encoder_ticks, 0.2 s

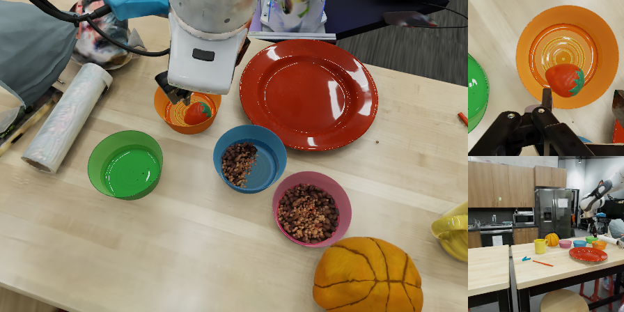R joints -6 -3 -14 -122 -14 110 -53, 441 -221 109, -22 -16 -96, -62 78 1, 58. Camera 779 -169 540, -45 0 -89, 0 100 0
1976,2016,1886,659,1889,3301,1447,58

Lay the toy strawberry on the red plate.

1978,2018,1887,636,1882,3340,1434,58
